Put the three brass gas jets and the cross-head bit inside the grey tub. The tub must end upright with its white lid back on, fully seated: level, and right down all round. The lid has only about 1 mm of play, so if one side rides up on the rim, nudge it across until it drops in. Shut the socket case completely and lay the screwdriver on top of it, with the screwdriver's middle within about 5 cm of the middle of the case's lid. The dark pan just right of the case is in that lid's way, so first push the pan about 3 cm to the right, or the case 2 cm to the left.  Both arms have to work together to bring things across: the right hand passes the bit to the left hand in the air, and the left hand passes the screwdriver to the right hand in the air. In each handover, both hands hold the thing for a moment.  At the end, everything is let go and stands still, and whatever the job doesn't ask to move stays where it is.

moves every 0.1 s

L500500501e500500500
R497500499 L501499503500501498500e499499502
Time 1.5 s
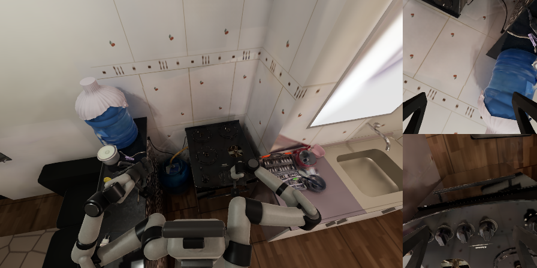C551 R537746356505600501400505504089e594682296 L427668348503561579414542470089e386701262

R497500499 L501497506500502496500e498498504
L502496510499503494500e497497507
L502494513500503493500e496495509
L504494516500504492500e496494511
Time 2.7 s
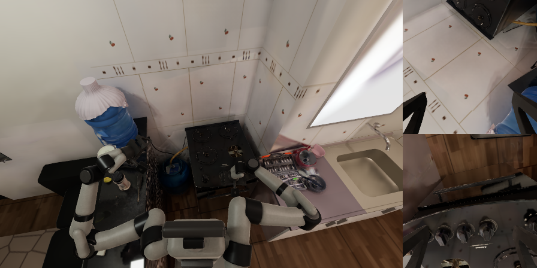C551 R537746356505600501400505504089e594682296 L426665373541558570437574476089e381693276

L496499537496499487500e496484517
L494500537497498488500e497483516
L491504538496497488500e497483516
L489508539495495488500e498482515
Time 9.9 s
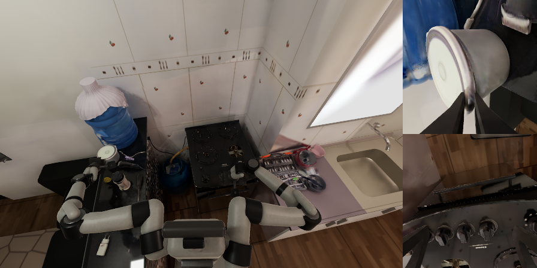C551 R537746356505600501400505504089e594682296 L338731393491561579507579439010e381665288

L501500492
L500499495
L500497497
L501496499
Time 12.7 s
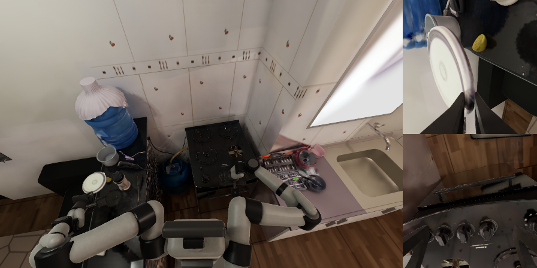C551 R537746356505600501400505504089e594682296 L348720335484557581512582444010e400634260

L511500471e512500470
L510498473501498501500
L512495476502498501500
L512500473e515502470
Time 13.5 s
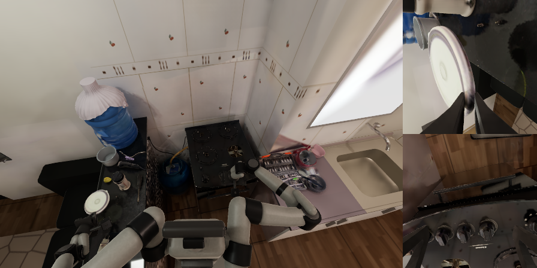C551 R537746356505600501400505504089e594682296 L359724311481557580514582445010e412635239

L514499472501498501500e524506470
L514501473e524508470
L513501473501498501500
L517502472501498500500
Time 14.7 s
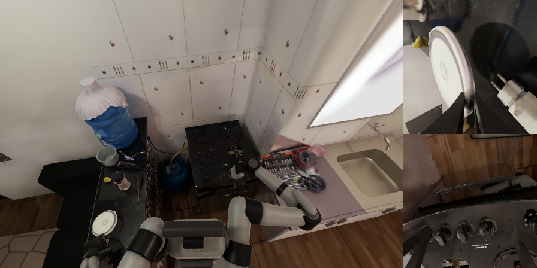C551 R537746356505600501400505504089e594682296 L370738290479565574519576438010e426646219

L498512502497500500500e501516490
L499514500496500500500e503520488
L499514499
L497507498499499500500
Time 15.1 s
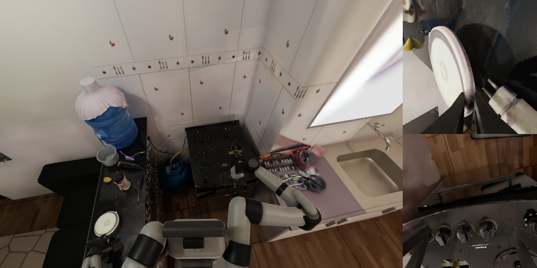C551 R537746356505600501400505504089e594682296 L370742290480567571519574436010e426651216

L498507500498499500500
L499507502497500500500e501510495
L500509501e502513493
L500508500499500499500
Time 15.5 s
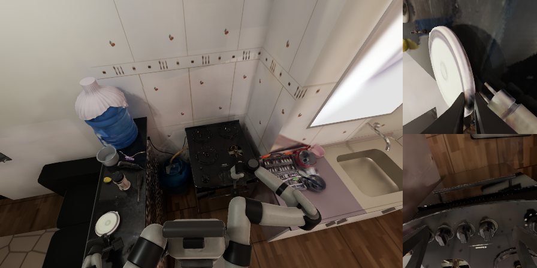C551 R537746356505600501400505504089e594682296 L370745291480569570519572434010e426654215

L500509497
L500509498497500499500
L501508498497500499514
L501506498498500500512e501504498
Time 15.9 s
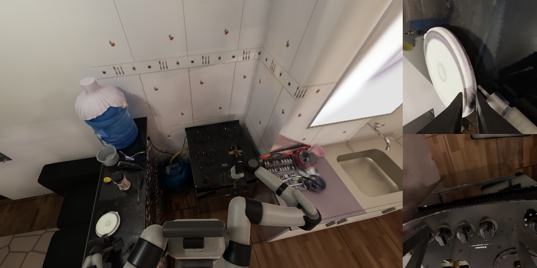C551 R537746356505600501400505504089e594682296 L370746291481570569519572433017e425655215

L500503498499500500507e502504497
L501505496
L501505495
L500504495
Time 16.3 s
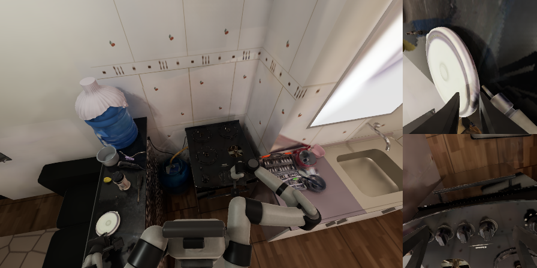C551 R537746356505600501400505504089e594682296 L370746292480570569519572433020e425656215

L501504495
L500504496
L500504496
L501503497
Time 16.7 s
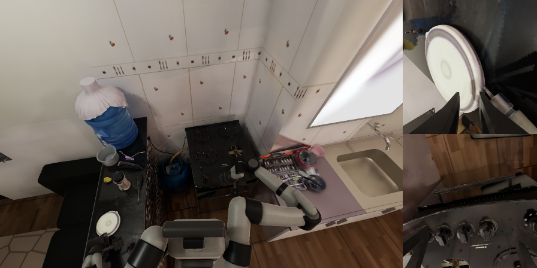C551 R537746356505600501400505504089e594682296 L369746291480570569519572433020e425656215

L502503497
L502503497
L502503497
L501503497
L501503498
L501503497
L502503497
L501503498
L501503498
L504498495497499499500
L506494493495499498500
L504494508490498496500
L500494528486497494500
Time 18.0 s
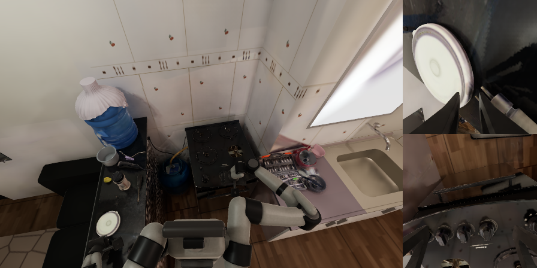C551 R537746356505600501400505504089e594682296 L370747290481579558526561425020e425652217

L501493542486498494500e471478526
L499490546487499495500e468480530
L501494542486499495500
L502493542486499495500
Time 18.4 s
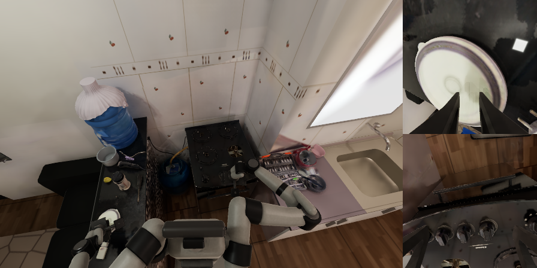C551 R537746356505600501400505504089e594682296 L369745303486592537534540415020e414646227

L502493544487500494500
L503493545487500494500
L503495541487499495500
L501495535490499496500
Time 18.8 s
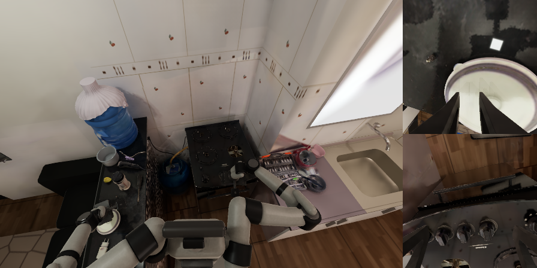C551 R537746356505600501400505504089e594682296 L369744317493598517539518410020e402644240

L502496529492500496500
L502497519496500498500
L502497518498500499500
L502497518497499498500
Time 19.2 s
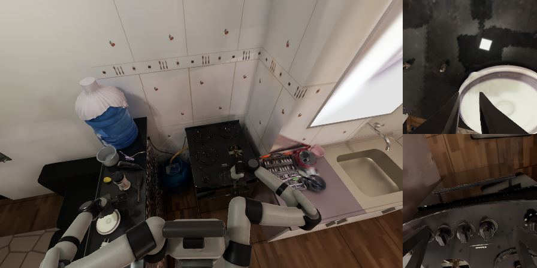C551 R537746356505600501400505504089e594682296 L369744322497600507542508409020e398644248

L501495521497500499500
L503495519498501499500
L503497515498500498500
L501496516
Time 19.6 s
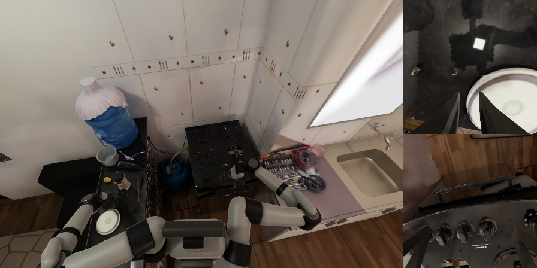C551 R537746356505600501400505504089e594682296 L368743325499600502542502409020e395644253

L502496517499500499500
L503496516498500499500
L503496514
L504497510
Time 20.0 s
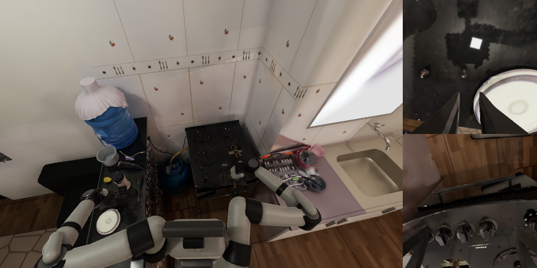C551 R537746356505600501400505504089e594682296 L368743328500600498543498410020e394644257

L503497508
L503497508
L503497508
L503497508
L502498507
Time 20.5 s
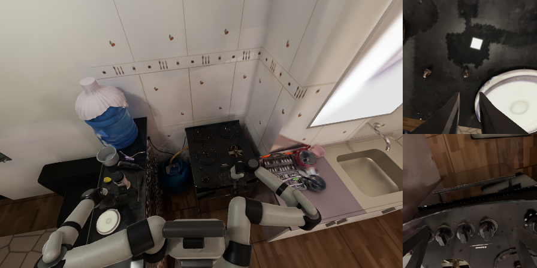C551 R537746356505600501400505504089e594682296 L368742329500600499543499410020e394644257

L502499505
L501499503
L501499503
L501500502
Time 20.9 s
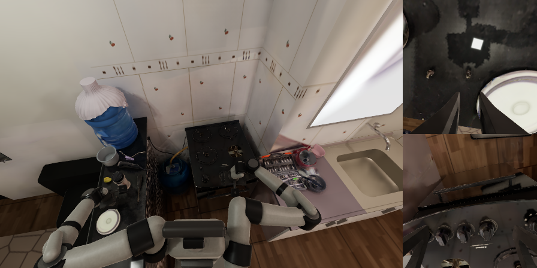C551 R537746356505600501400505504089e594682296 L368742330500600499543499410020e394644257

hold
hold
hold
L502507501
L504512502
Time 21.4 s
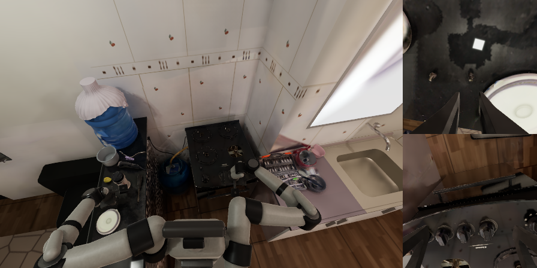C551 R537746356505600501400505504089e594682296 L369743331499600501543501410020e393644258

L505514501
L503511498
L501510496
L499509497
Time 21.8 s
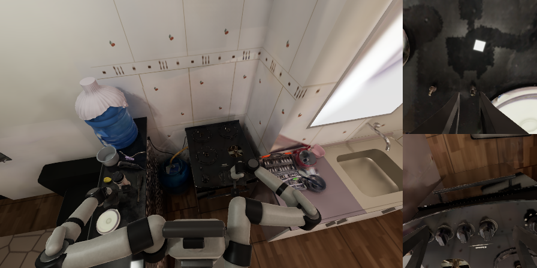C551 R537746356505600501400505504089e594682296 L371746332500600501542501409020e393645260

L499510497
L498510496
L498508495
L498507495
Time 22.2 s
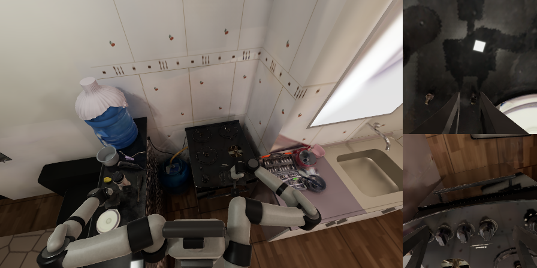C551 R537746356505600501400505504089e594682296 L371749332500600501542501409020e392646262

L498507496
L498506496
L499504496
L498502496
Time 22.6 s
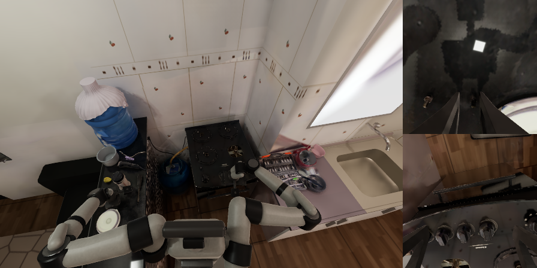C551 R537746356505600501400505504089e594682296 L371750332500600501542501409020e392646263

L498502496
L498502496
L498502496
L499501498
hold
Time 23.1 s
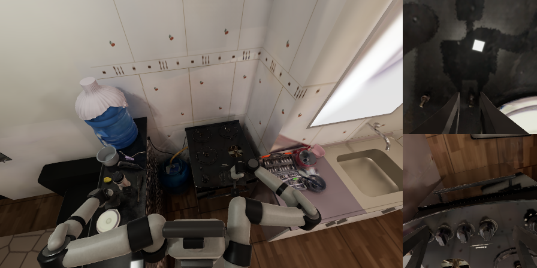C551 R537746356505600501400505504089e594682296 L371751332500600500543500410020e392646263

hold
L500500499500500500495
L500500499500500500495
L500500500500500500491
L500500500500500500492
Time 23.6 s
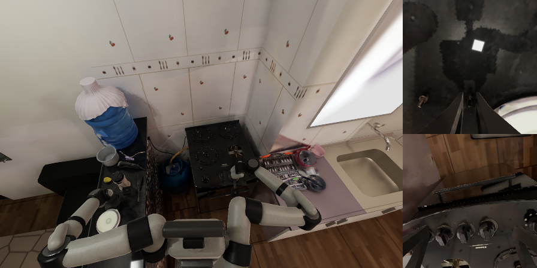C551 R537746356505600501400505504089e594682296 L370751331500600500543500410010e392646263

L500500500501500500494
L500499500501500500495
L500500500500500500495
L500500499500500500495
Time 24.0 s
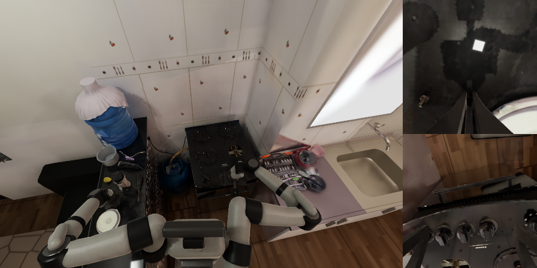C551 R537746356505600501400505504089e594682296 L370751331500600500543500410006e392646262

L500500500500500500495
L500500500500500500495
L500500500500500500505
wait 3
L500495500
L500489500
L496474501
L493462504502500501500
L479450510507498504500
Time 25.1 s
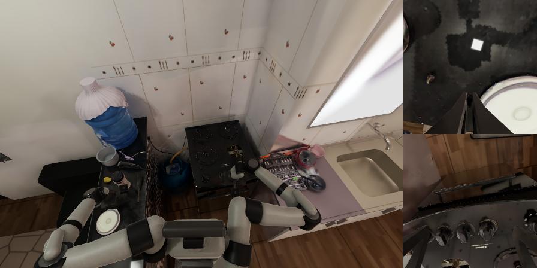C551 R537746356505600501400505504089e594682296 L368741331499600501545501410006e394644258

L473447512509497505500
L470454524510496506500
L470462536510496507500
L480478540508497506500
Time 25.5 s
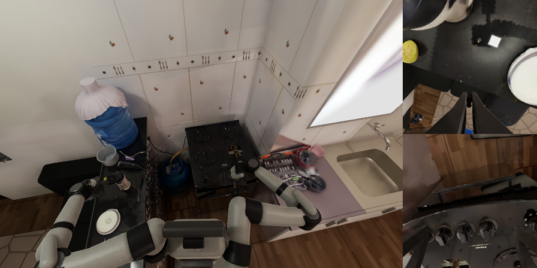C551 R537746356505600501400505504089e594682296 L357725340491599513549516414006e394643255

L490489542508498504500
L492495540507499503500
L493498526504499503500
L494499527503498503500
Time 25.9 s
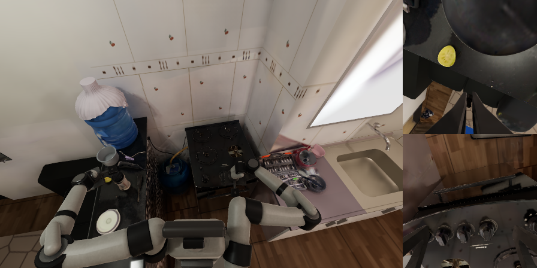C551 R537746356505600501400505504089e594682296 L353723353486597521550525417006e392644264

L492499533504498503500
L492498541506498503500
L497500528504499502500
L496501527503499502500
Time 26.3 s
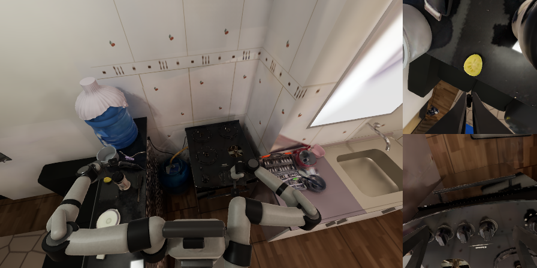C551 R537746356505600501400505504089e594682296 L350722365482595526550531419006e390646273

L492499533505498503500
L491498540506497504500
L498501528503499502500
L497502528503499501500
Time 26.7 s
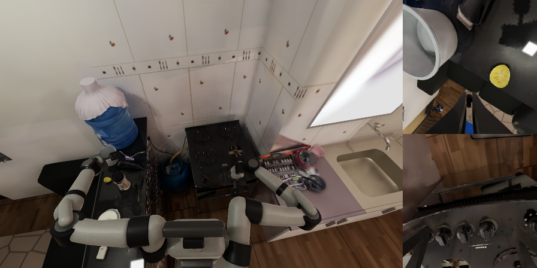C551 R537746356505600501400505504089e594682296 L347722377478593530552538423006e389649282

L492500533505498503500
L492499540506498504500
L499502528503499502500
L497502528504499502500e498514519
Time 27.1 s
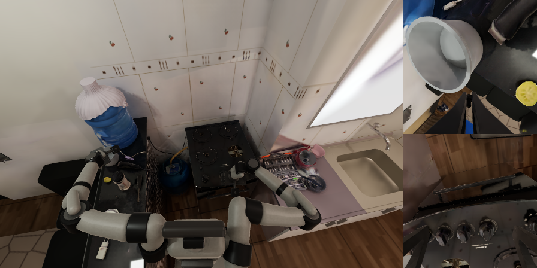C551 R537746356505600501400505504089e594682296 L345722389475590536552544427006e389653292

L490501532505498503500e498518523
L487504535505497503500
L496509522
L495512522
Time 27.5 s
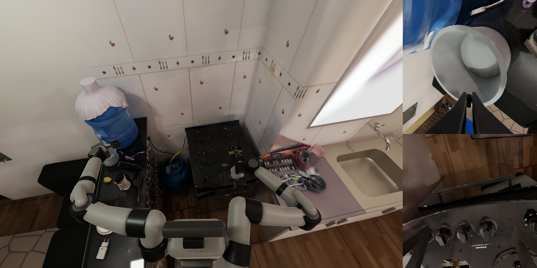C551 R537746356505600501400505504089e594682296 L340723399470587539553549431006e389659300

L486511528
L488514524
L500527514
L505529510
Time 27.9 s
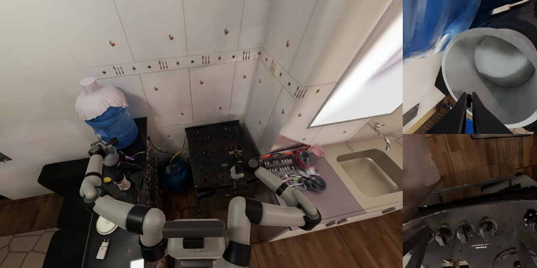C551 R537746356505600501400505504089e594682296 L334727406470587540554550432006e391665309

L502525507
L500513505
L501509504
L501509505
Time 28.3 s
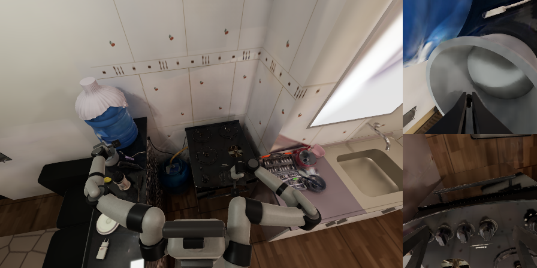C551 R537746356505600501400505504089e594682296 L334735407470587539554549431006e392670312

L500511504
L501511503
L502508504
L502507504
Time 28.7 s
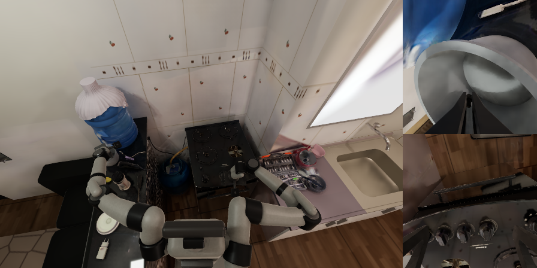C551 R537746356505600501400505504089e594682296 L334739407470587539554549431006e393672313

L501507503
L501508503
L501505503
L502502503501501501514
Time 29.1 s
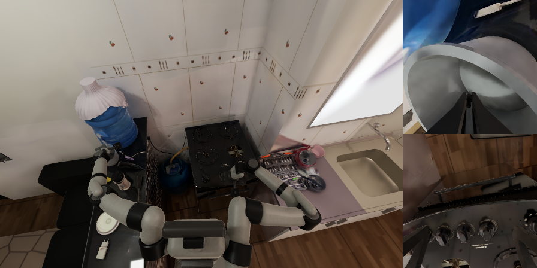C551 R537746356505600501400505504089e594682296 L334741407470587539554549431006e393673314

L502500504501501501510
L501500503500500500505
L501500502
L503500502
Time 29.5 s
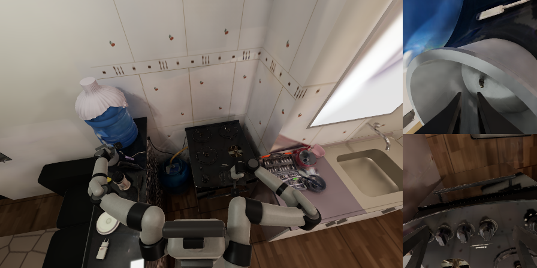C551 R537746356505600501400505504089e594682296 L334741408469587539553550431016e393673314

hold
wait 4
L501485500
L502470499
L500459497
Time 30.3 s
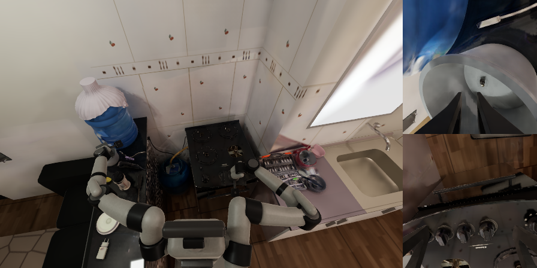C551 R537746356505600501400505504089e594682296 L337737409471587539552549430016e393671313

L497457493
L505466480
L515472471
L513480465500502498500
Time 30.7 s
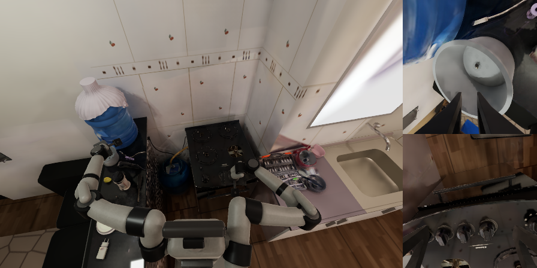C551 R537746356505600501400505504089e594682296 L343724401473588539552547429016e390660301

L505485464500504496500
L501491461499505495500
L501496474499503497500
L505497477499504496500
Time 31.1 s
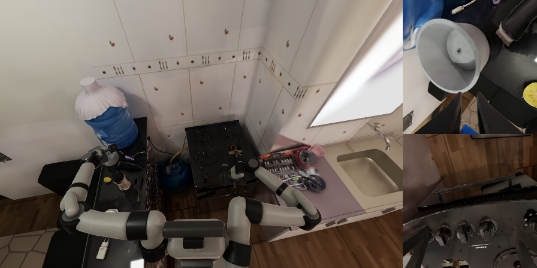C551 R537746356505600501400505504089e594682296 L345720389480590539551544426016e388653289

L512499471498507493500
L510500462497507492500
L500497472498503496500
L503498474499504496500
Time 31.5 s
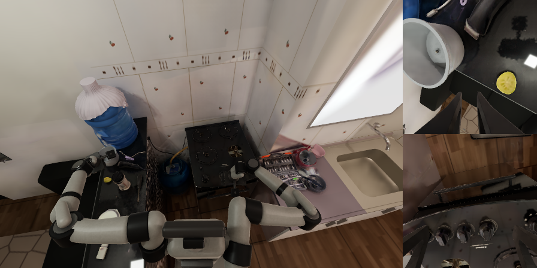C551 R537746356505600501400505504089e594682296 L348720378491592538548537420016e388649280

L513502470498508493500
L512504462497508492500
L502500472498504495500
L504503474498504494505
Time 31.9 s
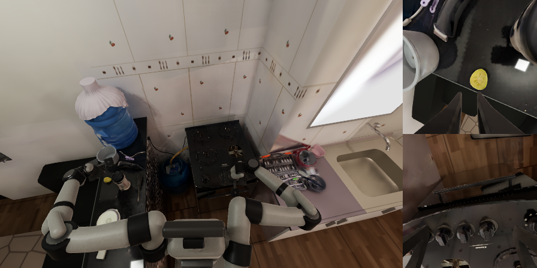C551 R537746356505600501400505504089e594682296 L352721367502594535543531415016e389646273

L511509472498508492505
L510514463497508492500
L503510474497503495500
L503515478497503495500
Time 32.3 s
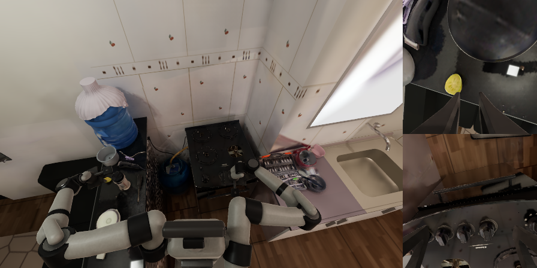C551 R537746356505600501400505504089e594682296 L357724357516594532536525410019e390645268

L508521477498507493500
L507528470496507492500
L500521475496503495500
L501515483498503496500
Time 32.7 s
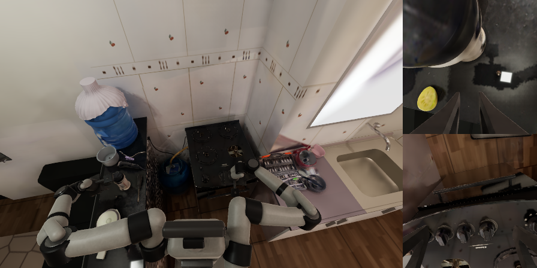C551 R537746356505600501400505504089e594682296 L360732349526593527530519406019e390646269

L503514486499503495500
L502517484498502495500
L502515487498502497500
L503512492499503497500
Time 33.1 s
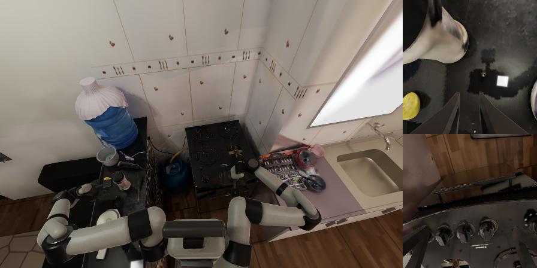C551 R537746356505600501400505504089e594682296 L361737344532592524526516405019e389648271

L503510494499502497500
L502510493499501498500
L503508493499501498500
L501508493499501498500
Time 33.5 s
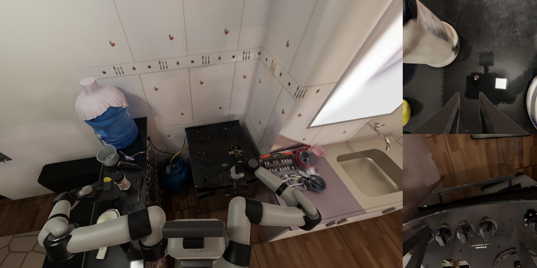C551 R537746356505600501400505504089e594682296 L362739342535591522524514404019e389648272

L501508494499501498500
L502507495
L502505497
L501503499
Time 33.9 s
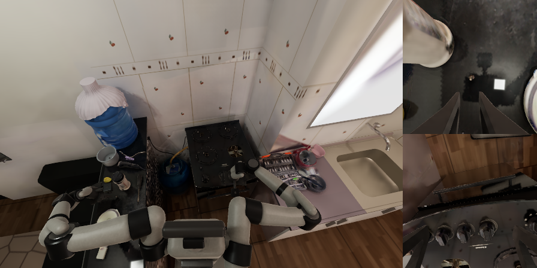C551 R537746356505600501400505504089e594682296 L362741341536591521523513404019e388649273

L501503499
L500502499
L500502499
hold
hold
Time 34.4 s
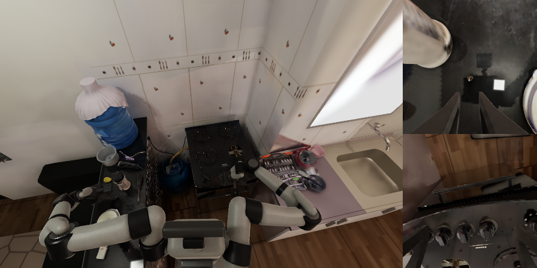C551 R537746356505600501400505504089e594682296 L362741340537591521524513404019e388649273

hold
hold
L503507501
L505513502
L505515502
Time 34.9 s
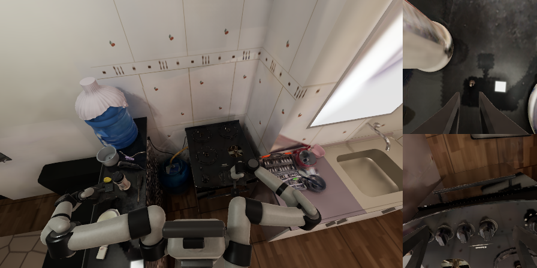C551 R537746356505600501400505504089e594682296 L363743341537590522524514404019e388650274

L503510501
L502507501
L501507500
L502509500
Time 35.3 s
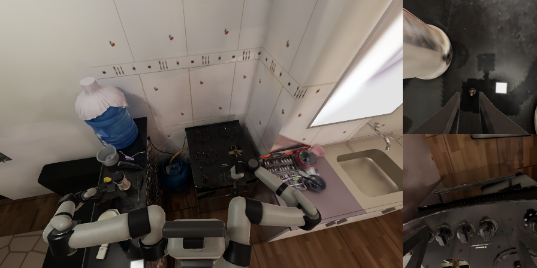C551 R537746356505600501400505504089e594682296 L365747342538590522523514404019e387651275

L502509500
L500507500
L500506499
L500506500
